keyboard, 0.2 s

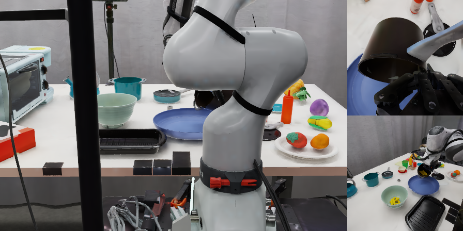R 142 355 1299, 42 89 15, 58 -14 -81, 10. Camera 480, 0 31 95, 100 0 0

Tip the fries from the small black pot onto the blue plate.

> a1 x10
